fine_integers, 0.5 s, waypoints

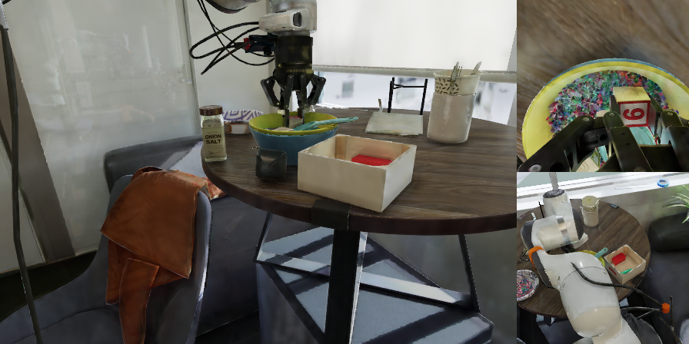R 647 -269 64, -9 -4 -100, 80 -60 -4, 30. Camera 76 -607 215, 74 57 -37, 59 -80 -5
64714,-26873,6418,28082,13998,-1527,2953

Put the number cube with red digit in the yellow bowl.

64845,-27052,6219,27718,13738,-1610,12
